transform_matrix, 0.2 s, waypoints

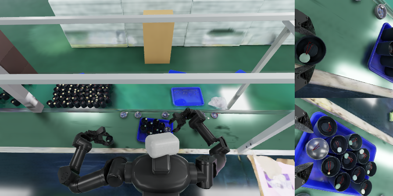R 440 -125 105, -15 54 -83, 96 28 1, 67. L 337 418 77, 19 -52 -83, -93 -36 1, 62. Camera -143 42 1420, 57 3 -82, 2 -100 -3
right matrix: -0.233 0.961 -0.150 0.440 0.793 0.277 0.543 -0.125 0.563 0.007 -0.826 0.105; gripper: 0.067
left matrix: 0.302 -0.935 0.188 0.337 -0.774 -0.356 -0.524 0.418 0.556 0.013 -0.831 0.077; gripper: 0.062

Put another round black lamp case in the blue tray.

right matrix: -0.035 0.999 -0.018 0.456 0.829 0.039 0.557 -0.231 0.558 0.005 -0.830 0.112
left matrix: 0.369 -0.896 0.248 0.357 -0.740 -0.444 -0.505 0.326 0.563 0.003 -0.827 0.149; gripper: 0.021
